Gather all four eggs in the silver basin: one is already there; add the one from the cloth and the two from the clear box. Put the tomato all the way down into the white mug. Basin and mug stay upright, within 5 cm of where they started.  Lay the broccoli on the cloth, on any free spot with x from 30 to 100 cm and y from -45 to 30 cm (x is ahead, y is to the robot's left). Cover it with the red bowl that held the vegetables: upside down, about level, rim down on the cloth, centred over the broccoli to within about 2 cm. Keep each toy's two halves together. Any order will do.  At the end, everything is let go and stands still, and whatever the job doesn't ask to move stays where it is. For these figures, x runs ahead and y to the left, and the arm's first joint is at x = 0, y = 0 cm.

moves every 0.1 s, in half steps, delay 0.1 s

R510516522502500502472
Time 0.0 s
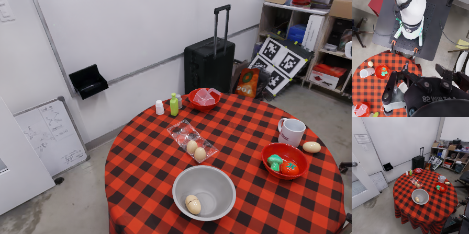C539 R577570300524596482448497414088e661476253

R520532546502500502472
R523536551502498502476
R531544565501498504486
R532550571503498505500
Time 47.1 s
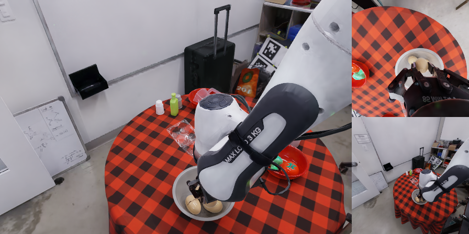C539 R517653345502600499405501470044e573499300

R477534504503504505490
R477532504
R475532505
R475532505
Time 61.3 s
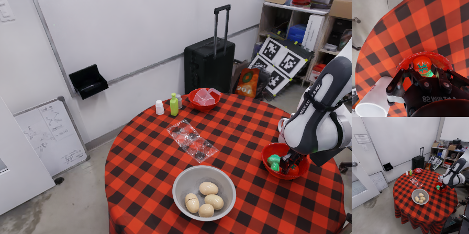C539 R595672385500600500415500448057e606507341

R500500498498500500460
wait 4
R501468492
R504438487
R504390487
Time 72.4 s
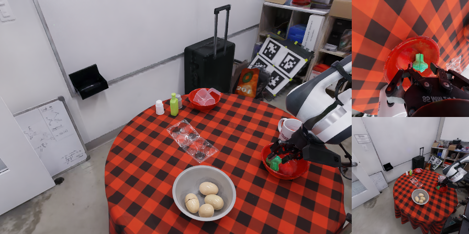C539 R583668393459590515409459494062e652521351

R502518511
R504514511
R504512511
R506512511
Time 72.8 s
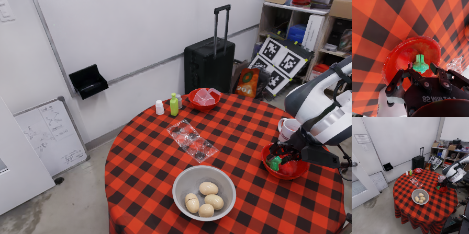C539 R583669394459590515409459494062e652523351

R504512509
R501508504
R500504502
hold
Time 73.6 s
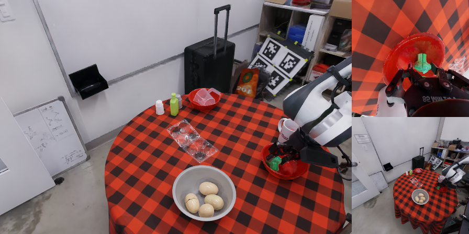C539 R583671395460590515408461493062e651524352

R502498498500500502460
R502498498500500502460
R502498498500500502460
R502498498500500502460
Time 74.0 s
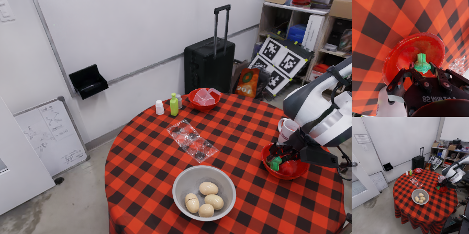C539 R583671395460590515408460493054e651524352

R500498498500500502460
R498498498500500502460
R497498495
R497498495
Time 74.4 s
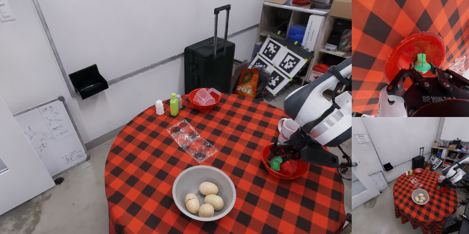C539 R584671395460590516408460493053e652524352

R495498495
R495498495
R498466491
R500432488
R494398466500490500490
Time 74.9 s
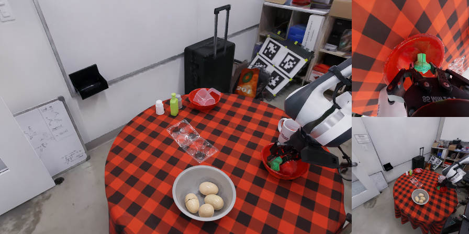C539 R583670394459590515409459493053e652523351

R490372445500480498490
R482392421499470496490
R479422405499464494490
R480452401499464492490
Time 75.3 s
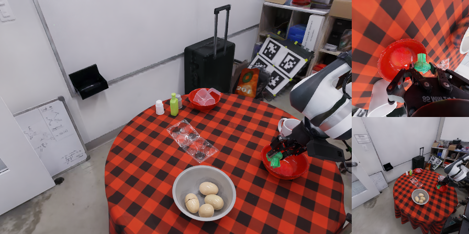C539 R578658388455589512411457484053e652513347

R475476402499462494490
R468486407501458494490
R467488415503458496490
R468490419503458496490
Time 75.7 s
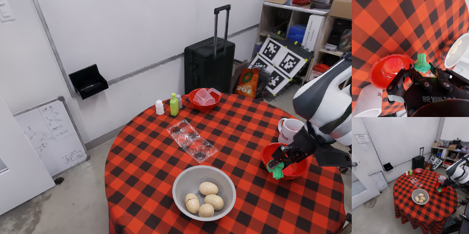C539 R573655373455589503415458470053e649506344

R469490417503458496490
R470492417505458495490
R477516435505464495490
R486536455505472495490
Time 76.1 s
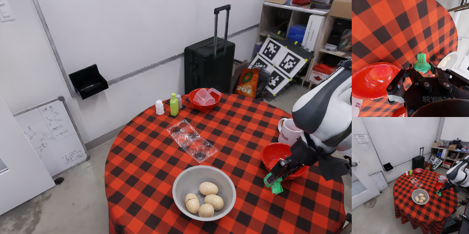C539 R567656360454589494422457454053e645506345

R495550475505480495490
R500558490505486495490
R500554498505490497490
R501552508507494497490
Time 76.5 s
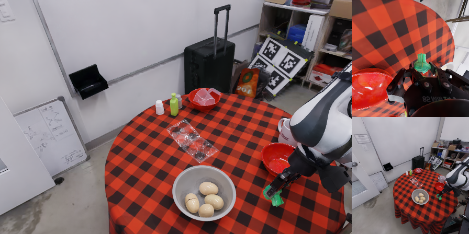C539 R565660353456589490426458447053e642509347

R499546516507496497490
R501542518507496497490
R500538520505496497490
R500536520505496497490
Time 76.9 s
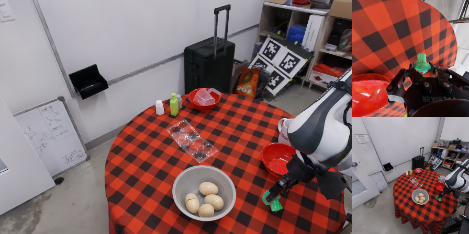C539 R565665352456589489427458446053e643515350

R502534521507498497490
R503534519507498497490
R503530517507498497490
R503524515505496497490
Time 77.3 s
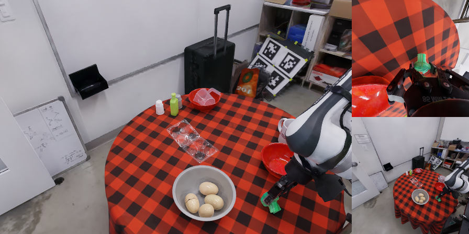C539 R565668352456589490427458446053e643518351

R503520517505496497490
R505514517505496495490
R505512517505496495490
R505512517505496495490
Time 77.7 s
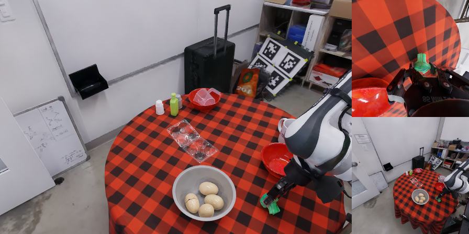C539 R565669352456589490427457446053e643520352

R505510515505498497490
R504506511
R503502505
hold
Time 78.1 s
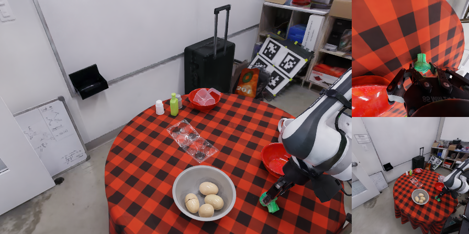C539 R565671354457590491428460444053e641520352

hold
hold
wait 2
R501500496500500500514
R500500498500500500510
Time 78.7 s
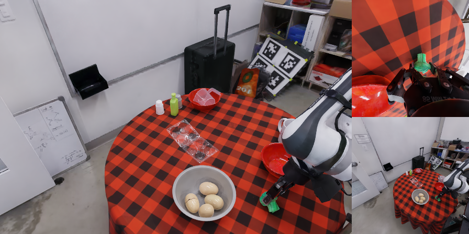C539 R565671355457590491427460444053e641520352

R500498498500500500510
hold
hold
hold
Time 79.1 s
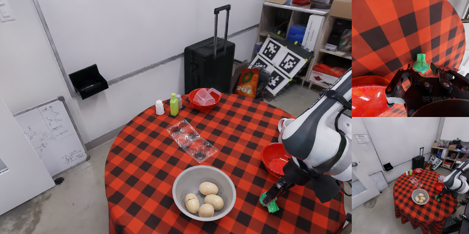C539 R565671354457590491427460444063e641520352

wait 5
R503466496
R505434493
R527402509498502500500
R549378529494504499500
R573396548490508498500
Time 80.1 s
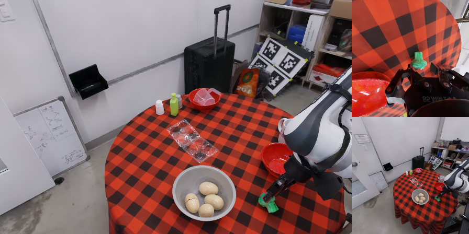C539 R565665355456589492428459444063e643515350

R587420559488510498500
R591446559488512498500
R570470539490508498500
R565482543488508500500
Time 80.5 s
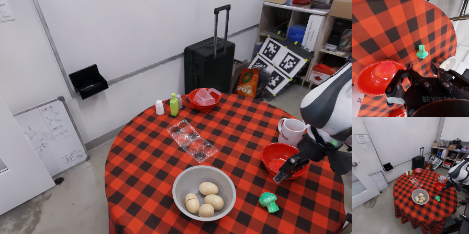C539 R576654364455589491426457449063e646501341

R560486550488508500500
R565486565487508502500
R553484556490506500500
R559482558490508500500
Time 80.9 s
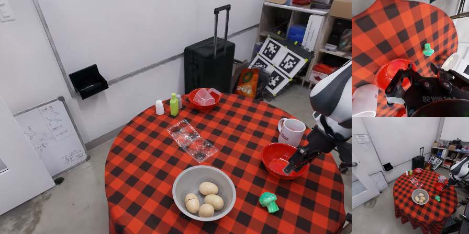C539 R584654370454588489424455454063e648497338

R563482556490508500500
R572482560488508500500
R560484548490506500500
R564484550488508500500
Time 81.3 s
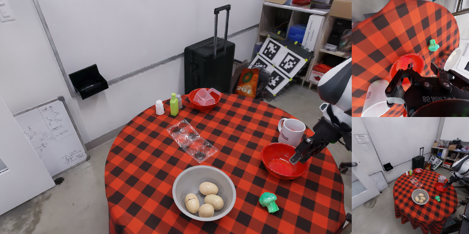C539 R592652378453587488422453458063e650496337

R566484551488508500500
R575484558486508499500
R563486546488506500500
R565486546488506500500
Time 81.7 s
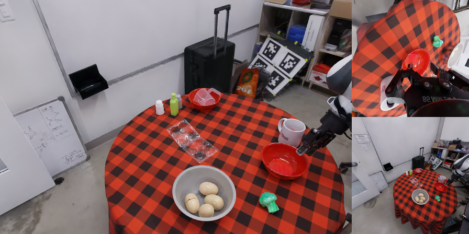C539 R601651386451586487421450463063e651497336

R559488543488506500500
R558490541488506500500
R554492538488506498500
R547496531488504498500
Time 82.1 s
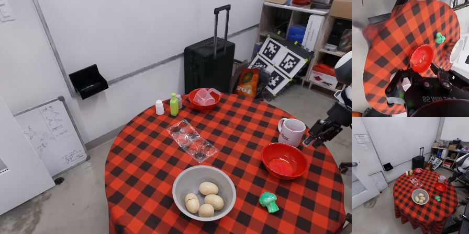C539 R609649393450586487421449467063e653497336

R540500524488504498500
R533504518490504498500
R530506516490502498500
R526508513490502498500
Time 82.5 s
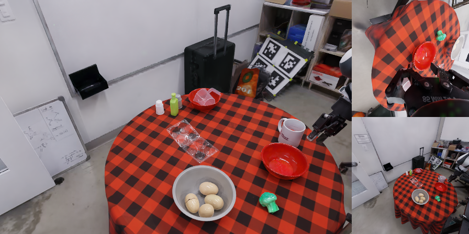C539 R613647397450585487420448470063e654497336

R526508511490502498500
R526508511490502498500
R528508511490502498500
R523510506490500498500
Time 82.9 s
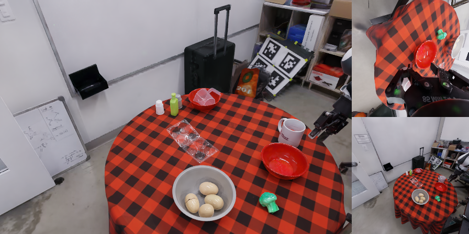C539 R615647399449585486420448472063e654498336

R520510504492500499500
R516510499492500499500
R515510497492500499500
R515508497492500499500
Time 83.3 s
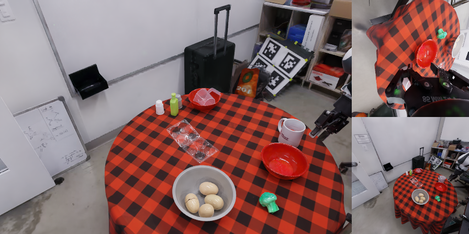C539 R616647400449585486420447472063e655499337

R514508499492500499500
R512508500494500499500
R508506499
R502504500
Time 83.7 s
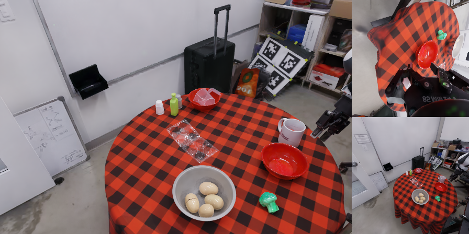C539 R618648400449585484420447473063e655499337

hold
hold
hold
hold
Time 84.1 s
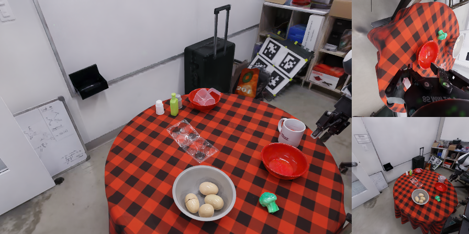C539 R618649400449585483420447474063e656500338

R484522497500498498466
R472544497500498498466
R472546497500500498470
R468556498502500498481
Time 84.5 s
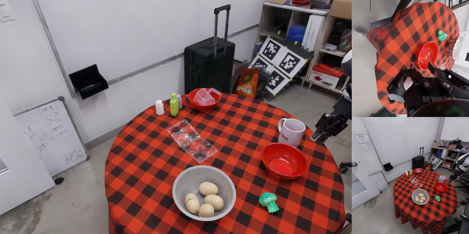C539 R616651399449584482420446474039e655502339

R472556499502502498491
R474554499
R477548502
R483536505
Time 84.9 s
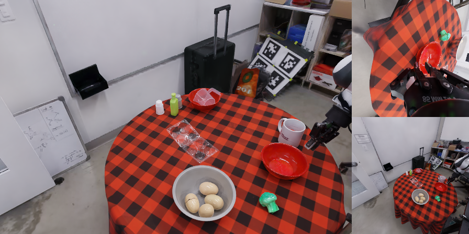C539 R612657397449584481420446474029e655506342

R485528505
R487524506
R487522506
R485522503
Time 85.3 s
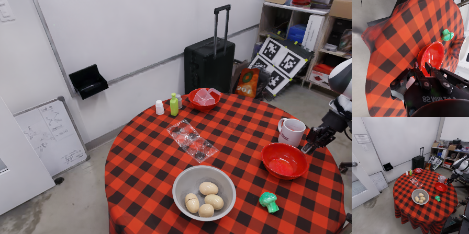C539 R611661396449584481420446474029e655509344

R485522503
R485522503
R487518506
R489514506
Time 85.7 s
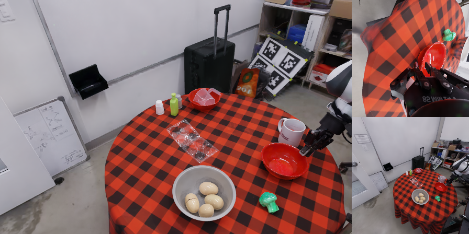C539 R609664396450584481420446474029e655510345

R492508509
R494506509
R494504509
R495504507
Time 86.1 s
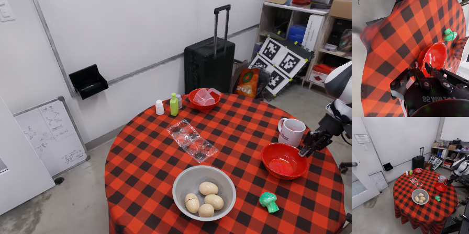C539 R609665396450584481420446474029e654511345

R493504505
R493502503
R496502499
hold
